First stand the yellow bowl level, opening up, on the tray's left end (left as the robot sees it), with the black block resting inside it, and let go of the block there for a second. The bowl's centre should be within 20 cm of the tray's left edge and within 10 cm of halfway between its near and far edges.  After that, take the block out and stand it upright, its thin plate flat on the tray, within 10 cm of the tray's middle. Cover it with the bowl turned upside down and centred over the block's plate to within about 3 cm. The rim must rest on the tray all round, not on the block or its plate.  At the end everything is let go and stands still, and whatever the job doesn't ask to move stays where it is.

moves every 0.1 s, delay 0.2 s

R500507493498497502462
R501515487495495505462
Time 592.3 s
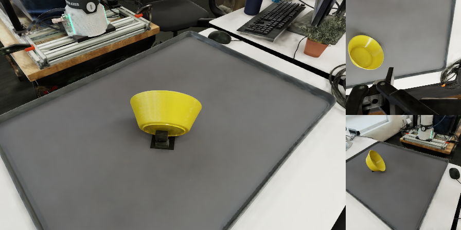C547 R494507407529595492578482560088e394451503

R502530472490489510465
R504543459485485513475
R505555448481480517485
R506563441479477520500
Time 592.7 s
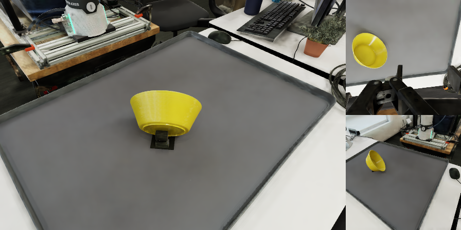C547 R494512403524596488575489565060e396450500

R506567436478475522500
R505567434478474522500
R505567433478474522500
R505566434479474522500
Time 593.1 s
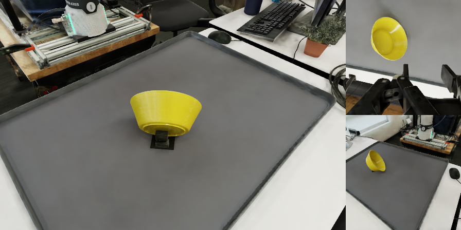C547 R495532385508595469556522580050e408446490

R505566435479474522500
R506565437480476520500
R508547454486483513500
R510542455488486510500
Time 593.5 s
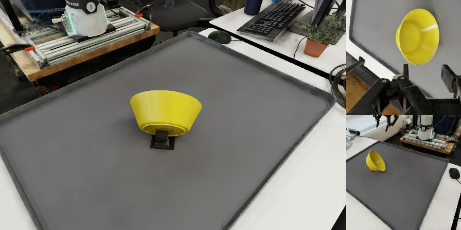C547 R495550369497587450529548583050e419446477

R511539453488486510500
R511533455490490506500
R510532461495494502500
R510521472498498499500
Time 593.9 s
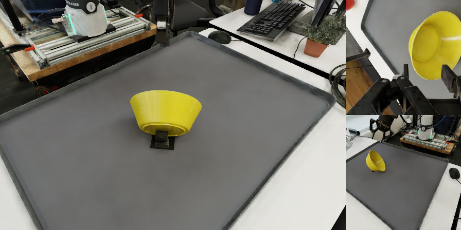C547 R494565356494577437506563577050e428449462

R509509480
R508501487
R506496491
R504495493
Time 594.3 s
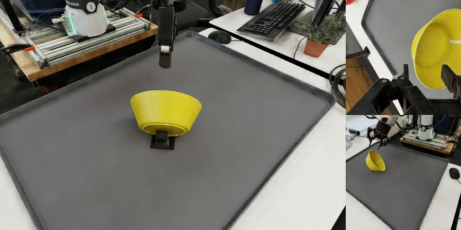C547 R496572351494577437504564577050e432451454

R503496494
R502497495
R501499497
R500500498
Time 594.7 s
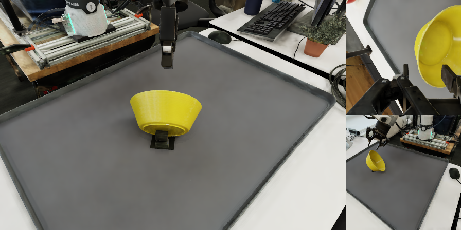C547 R497571350495576436505565576050e432452453

hold
hold
hold
hold
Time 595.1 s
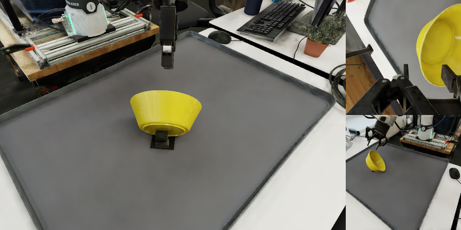C547 R497571349495576436505565576050e432452452

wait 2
R499506495
R498512490
R497522482
R497529476501500500500
R498531474
R499531474502501500500
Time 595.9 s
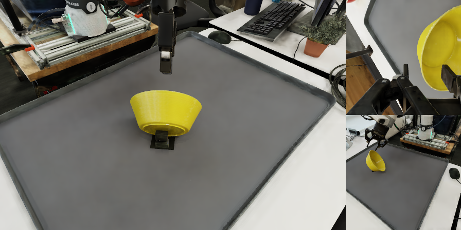C547 R496573346495576435505565576050e433453450

R502524479
R503518483
R505510489500500499460
R504504494500500499460
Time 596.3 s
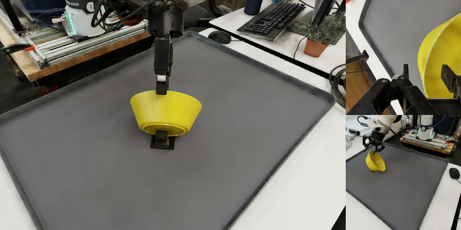C547 R494582340494577437505564577050e436458442

R503500497500500499460
R502499499499500500463
R501498500499500500473
R501499500500500500484
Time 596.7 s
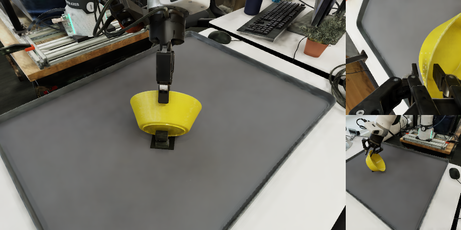C547 R495584338495577437505563577017e437460439

R501499500500500500494
hold
hold
hold
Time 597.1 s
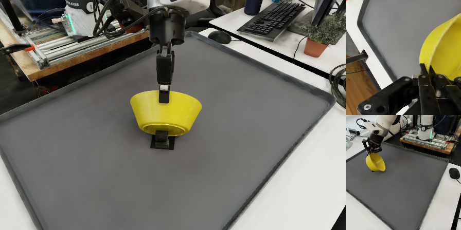C547 R495584338495577436505564577005e437459439

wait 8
R502491505
R503483509
R511476521509500500496
R511476523511499500496
R514473532517499500496
R507479531515498501496
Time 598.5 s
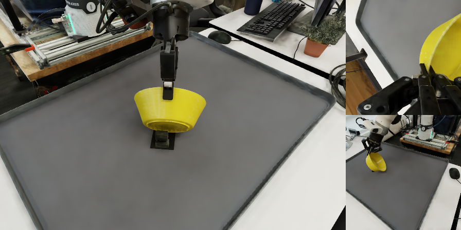C547 R499580340496581441508559580004e436458441

R511486540521498502496
R503493535517499503496
R513498546524499503496
R522504552529498502496
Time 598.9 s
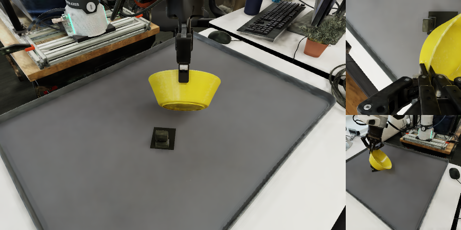C547 R507575348500590457509543590004e435456444

R533508559535498502496
R541514559538498501496
R545522557540497500496
R547531553541497499496
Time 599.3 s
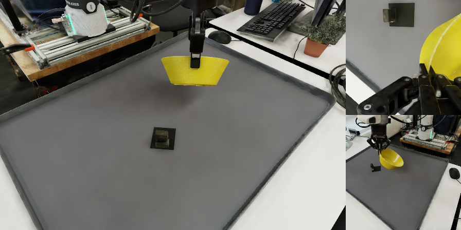C547 R514576362500598481509519598004e436457444

R547537550542498498496
R547543548538498498496
R547547546534498498496
R542550541524498499496
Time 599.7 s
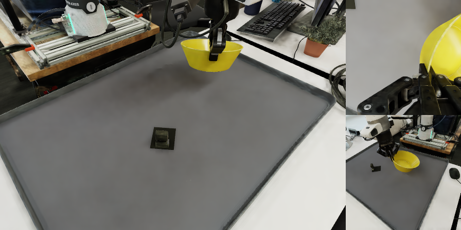C547 R528583379501598518508482598004e442465435

R537552536515498500496
R525544527509498501496
R517534518505499501496
R509523508
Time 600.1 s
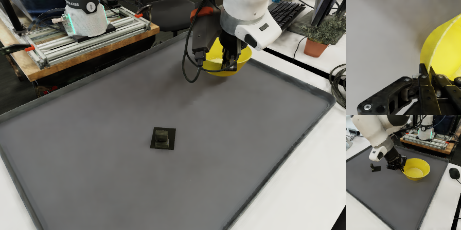C547 R539599390503592539507461592004e448478423

R503516501
R500513499
R499512499
R498510499
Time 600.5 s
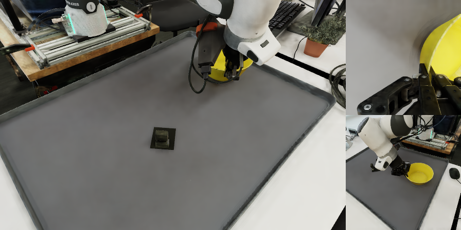C547 R543607394504591542506458590004e452484421

R498507500
R498505500
R498503500
R498503500
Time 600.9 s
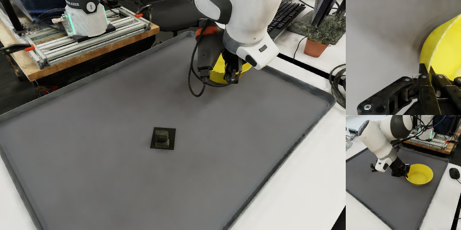C547 R543609394504590543507457590004e452486420

R498503500
R498503501
R498502501
R498502501
R497502501
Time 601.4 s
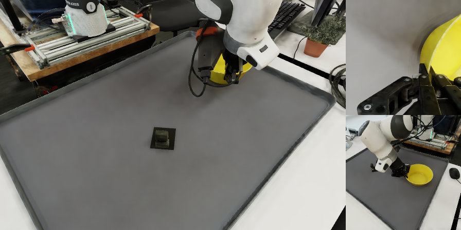C547 R543609394504591542506458590004e452486420

R497502501
R497502501
R497502501
R497502501500500501540
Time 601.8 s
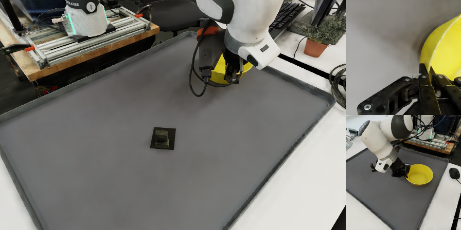C547 R543609394503591542506458591004e453486420

R497502501500500501540
R497502501501500501540
R500498501501500500531
R501495500501500499521
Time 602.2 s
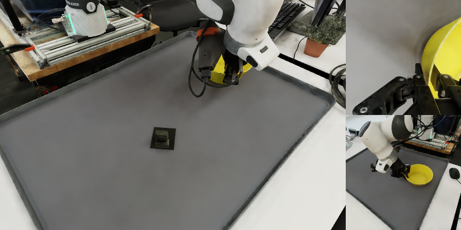C547 R542611394502591542507458591026e453486420

R501494499500500499511
R501494500
R501494500
R500494501
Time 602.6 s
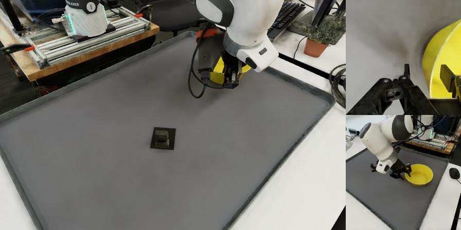C547 R542611394502591542507458591047e453487420

R500495501
R500496502
R499497502
R499499502
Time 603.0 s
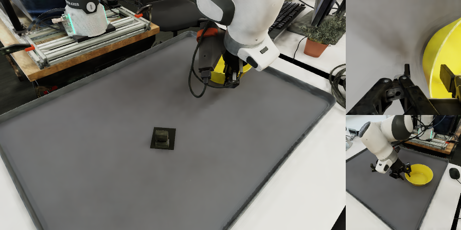C547 R542610393502591541507459591047e453486420

R499500502
R497492497
R496485492
R488473479499500500500
R481464467497500500500
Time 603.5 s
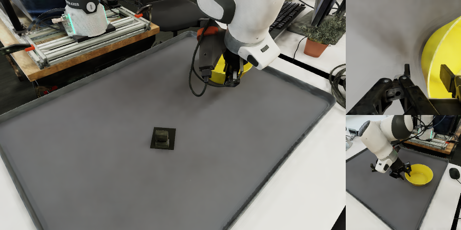C547 R542609393502591541507459591047e453486420

R469461453492500500500
R459462443488499500500
R448471437485499501500
R440479437483498502500
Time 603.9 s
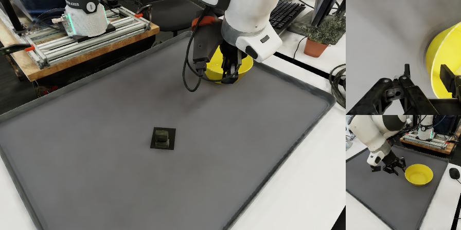C547 R537599384503592538508462592047e449481421

R437488438482498502500
R438494437481498501500
R439500437480497501500
R439504437480497501500
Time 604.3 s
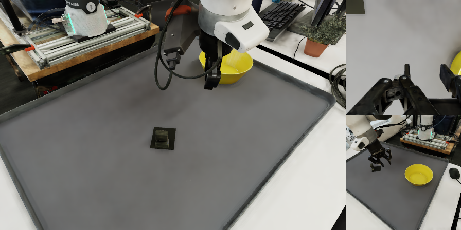C547 R519591362501597523510477597047e441474424

R444510442482497501500
R449514446484497500500
R462516458488497500500
R472517467492497500500
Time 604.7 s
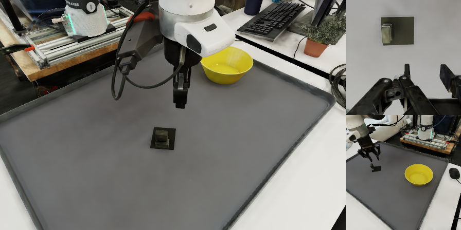C547 R503592346499600509511491599047e437471424

R487513479494497499500
R497510486496496499500
R503509490496496499500
R504508492496496499500
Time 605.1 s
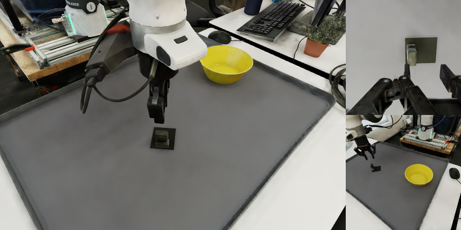C547 R493594338499600503511497599047e434471423

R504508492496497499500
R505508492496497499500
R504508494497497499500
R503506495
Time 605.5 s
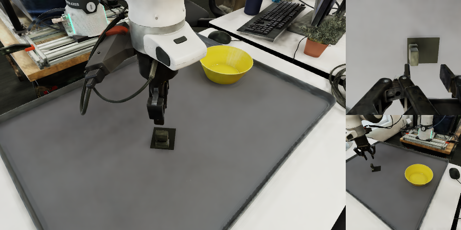C547 R493594337499600502510498599047e434471423

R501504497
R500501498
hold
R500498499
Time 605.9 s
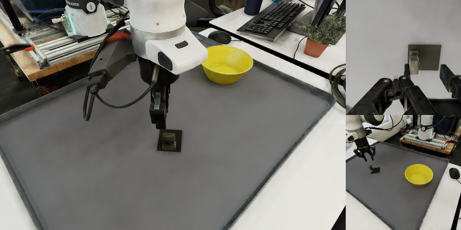C547 R494597336500600500508500600047e435472422

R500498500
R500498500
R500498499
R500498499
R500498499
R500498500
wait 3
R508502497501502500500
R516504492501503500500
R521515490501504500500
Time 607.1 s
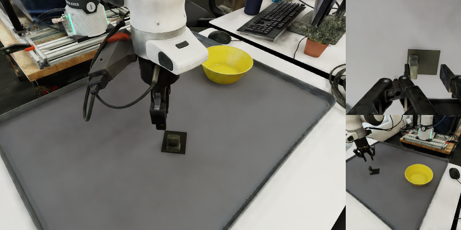C547 R494596335500600499507501600046e435473422

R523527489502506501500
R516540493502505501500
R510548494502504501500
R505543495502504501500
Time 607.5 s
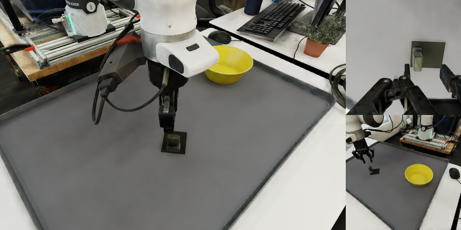C547 R500599333500600499509501600046e438476420

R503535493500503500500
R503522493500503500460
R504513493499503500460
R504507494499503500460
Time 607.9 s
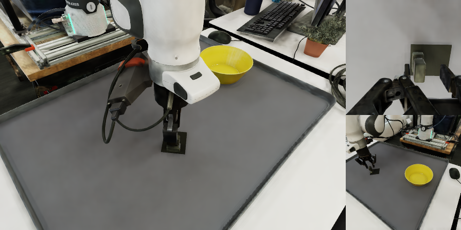C547 R500610334499600501510499599044e440482417

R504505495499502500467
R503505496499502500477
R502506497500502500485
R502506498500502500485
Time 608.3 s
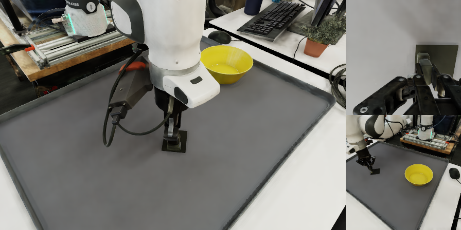C547 R500610333499600500511500599016e441483416

R502506498500502499485
R502506498
R502506498
R502506498
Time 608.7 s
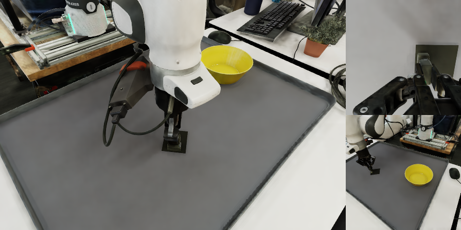C547 R500610333499600500512500599016e441483416

R502506498
R502506498
R502506498
R502506498
R502506498
R502506498
R502506498
R502506498
R502506498
R502506498
R502506498
R502506498
R502506498
R502506498
R502496500
R503487501
R509471512
R515455524
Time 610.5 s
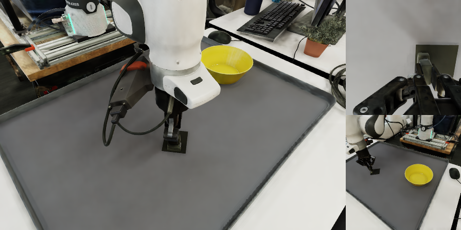C547 R500610332499600500513500599015e441483416

R524446546
R528440565
R529446583502499502490
R528453593503500502490
